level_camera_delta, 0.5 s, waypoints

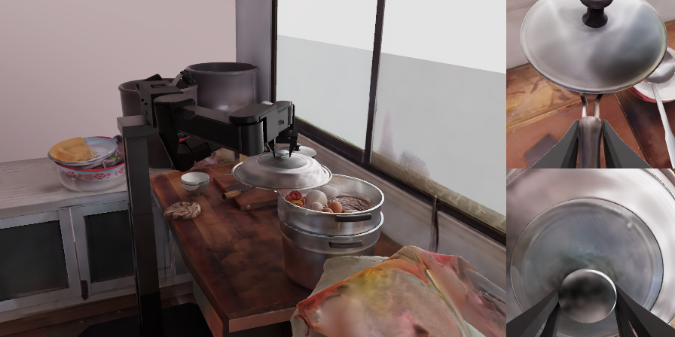R 101 519 1574, 1 97 25, 100 0 -5, 50. L 76 700 2133, 71 70 3, 3 1 -100, 24. Camera 923, 0 34 94, 100 0 0

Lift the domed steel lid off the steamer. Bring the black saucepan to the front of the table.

R340512597502460501458 L426483353499510494476
